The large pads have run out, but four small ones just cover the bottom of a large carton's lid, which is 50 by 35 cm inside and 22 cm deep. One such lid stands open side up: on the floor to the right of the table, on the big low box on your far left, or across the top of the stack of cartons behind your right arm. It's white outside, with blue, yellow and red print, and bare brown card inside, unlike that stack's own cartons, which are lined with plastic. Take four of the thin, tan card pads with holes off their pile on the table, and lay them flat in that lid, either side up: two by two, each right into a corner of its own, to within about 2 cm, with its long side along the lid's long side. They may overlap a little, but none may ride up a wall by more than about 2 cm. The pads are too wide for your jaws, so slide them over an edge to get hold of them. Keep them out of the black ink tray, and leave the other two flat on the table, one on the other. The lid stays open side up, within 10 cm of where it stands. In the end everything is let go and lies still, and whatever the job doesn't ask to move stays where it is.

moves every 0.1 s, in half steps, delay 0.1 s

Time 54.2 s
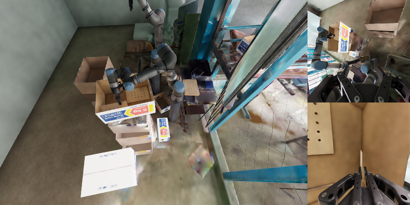C558 R413747398512587453520452415011 L434654628499585447474551582088

R499508506498500499505
R498518513500500500507
R497520514
R497522514500500500505
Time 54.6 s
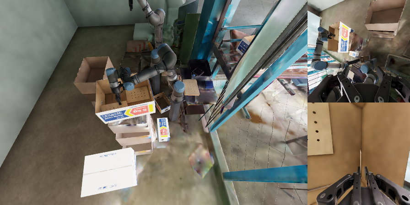C558 R413748398512587452519450415018 L434654628499585447474551582088

R496522516
R496522516502500501505
R497520519
R497520519502500501505
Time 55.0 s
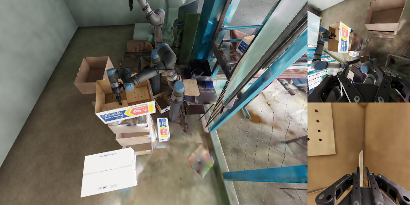C558 R412752401511587452520451415022 L434654628499585447474551582088

R496520521
R495522518500500500506
R495524518
R496526516500500500506
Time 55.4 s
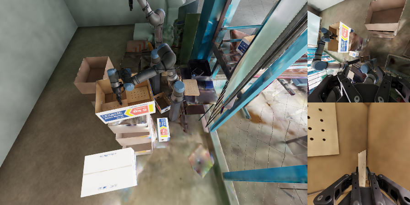C558 R411755404511587452520451415028 L434654628499585447474551582088

R498526517
R496526516502500501506
R496528516
R496528516503500499506
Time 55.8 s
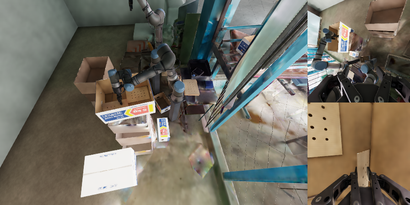C558 R411760407511587453520452415034 L434654628499585447474551582088

R499530515
R498530513500500500507
R498532513500500500505
R497532510500500500508
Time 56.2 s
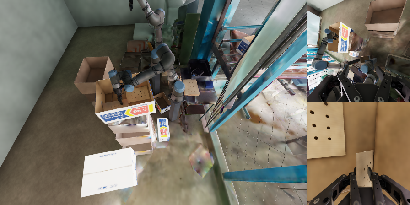C558 R410765409511588453520452414041 L434654628499585447474551582088

R497532510
R499522506
R500522504502500501506
R500526504502500501506
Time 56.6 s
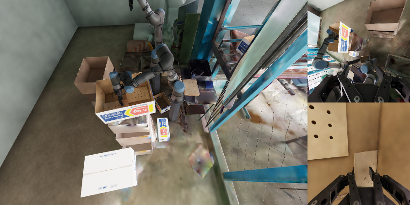C558 R410770411511588454520452414047 L434654628499585447474551582088

R501522503500500500505
R501522503500500500506
R502526501500500500506
R502524501502500501505
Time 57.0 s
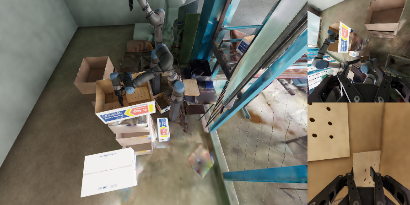C558 R410774411511588454520453414056 L434654628499585447474551582088

R499512511
R495502522
R493500532
R493498532
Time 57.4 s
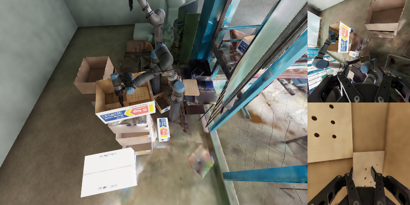C558 R409776414510589455520453414058 L434654628499585447474551582088

R494496524
R497492514
R498468508
R498448508
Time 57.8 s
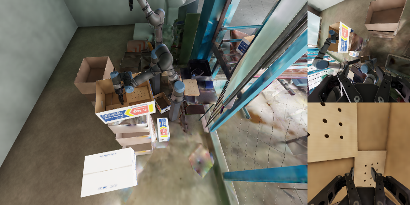C558 R409775417510589455520453414058 L434654628499585447474551582088

R507414522500514496500
R518400536502528492500
R525386547504538488529
R523388548504538488529
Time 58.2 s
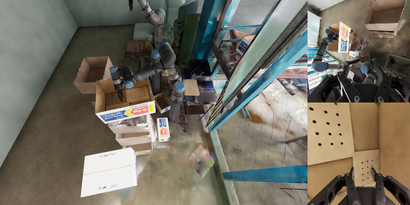C558 R410761422509589454509454412059 L434654628499585447474551582088

R518388548504538488528
R516390548504540488515
R513390549504538488500
R512390551504540488500
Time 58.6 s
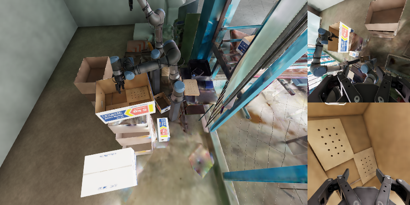C558 R413744429505589455487456411087 L434654628499585447474551582088

R507388553504538488500
R505388552504540488500
R500388552501538489500
R499390551502540487500
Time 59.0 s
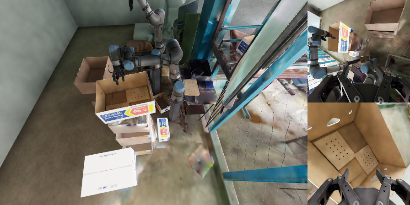C558 R415724439501590456462460417087 L434654628499585447474551582088

R499430533501524494500
R499472515502510496500
hold
hold
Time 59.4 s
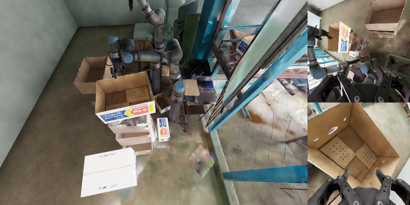C558 R414710445498590457446463424087 L434654628499585447474551582088

hold
hold
R503504511498504499500
R512514538498514495500
R529528575495528488500
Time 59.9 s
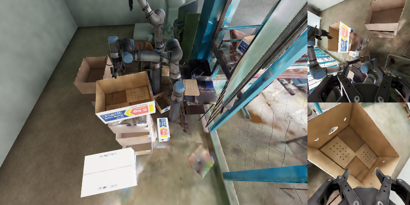C558 R415711446498590457445463425087 L434654628499585447474551582088

R547542614494544481500
R570554644489558477500
R594568663486570470500
R621578672482580469500
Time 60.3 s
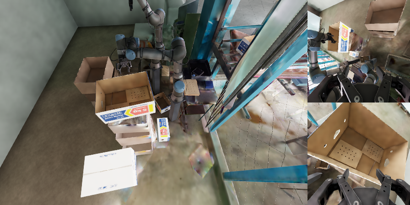C558 R424719468496588454422469446087 L434654628499585447474551582088

R647590670480588465500
R671596657476596463500
R690602638472600463500
R702606610469600464500
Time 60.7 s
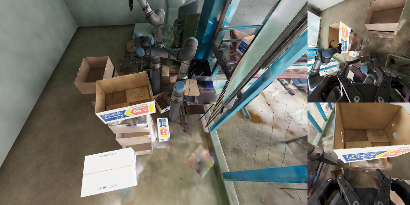C558 R452736498487583446401486502087 L434654628499585447474551582088

R709608580466600465500
R704606549464600466500
R691604517460598468500
R673600492460592473500
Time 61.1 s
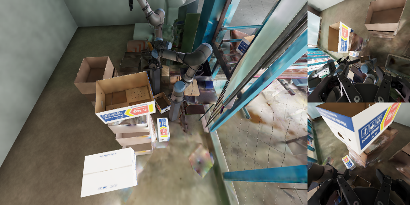C558 R485753511472577443417511555087 L434654628499585447474551582088

R651592472463584476500
R627582462465574480500
R602570455467564485500
R576558458471552490500
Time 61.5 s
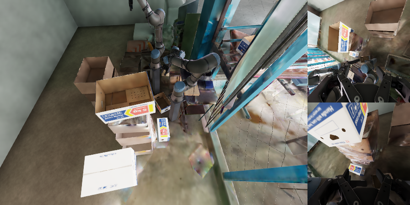C558 R517772507450568446465541584087 L434654628499585447474551582088

R552542464480540492500
R530526477489524495500
R513510488496512498500
R502502496
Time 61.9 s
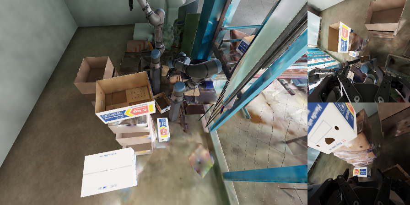C558 R526779501442565451487552584087 L434654628499585447474551582088

R500500500
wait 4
R506506505499502497500
R528522521501512489500
R559546544502526479500
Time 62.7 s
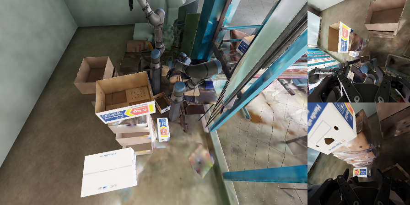C558 R527780501441565452490553584087 L434654628499585447474551582088

R592568561505542469500
R626586569502554461500
R659596568501566454500
R689598556500576448500
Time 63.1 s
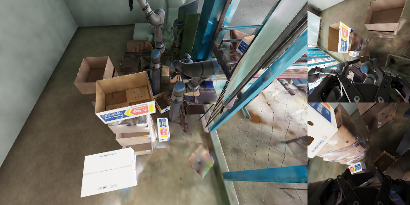C558 R545793512445578469523549584087 L434654628499585447474551582088

R709596535499582445500
R722588510496586446500
R720578483495588448500
R711564457493586452500
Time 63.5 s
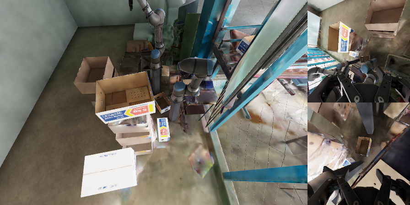C558 R583810518465593493576533557087 L434654628499585447474551582088

R687552438493578456500
R655538431493568465500
R615526438496552473500
R569514457497532483500
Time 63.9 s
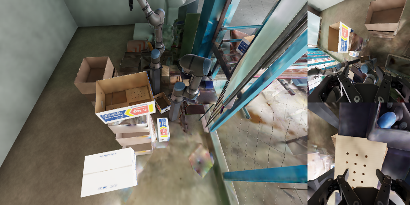C558 R615819508489599500599510513087 L434654628499585447474551582088

R531506480497514492500
R508502493
hold
hold
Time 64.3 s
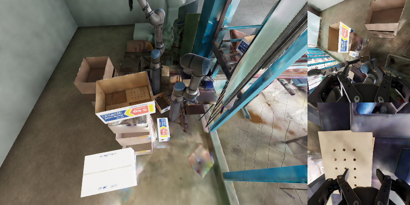C558 R621820504495600500600505503087 L434654628499585447474551582088

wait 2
R499512502
R496524503500498500500
R497522501
R498514499
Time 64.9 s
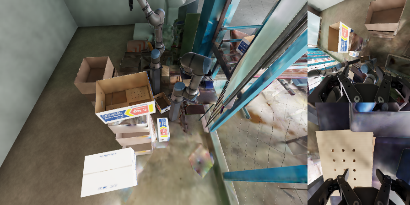C558 R621822504495600500600505503087 L434654628499585447474551582088

R498510499
R496510500
R492506498
R482500500
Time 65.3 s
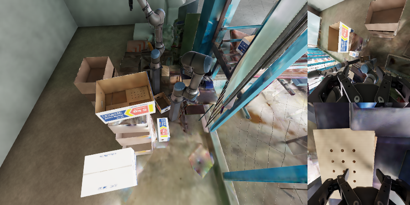C558 R621824504495600500600505503087 L434654628499585447474551582088

R473500500
R466498501
R466500501500498500500
R465500502
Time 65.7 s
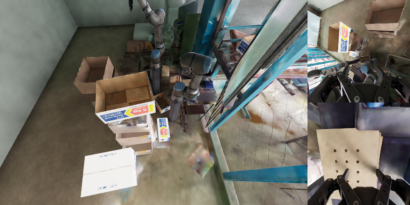C558 R616824504495600499600505504087 L434654628499585447474551582088

R466500501500496500500
R466500501
R468500501502496501500
R477500502
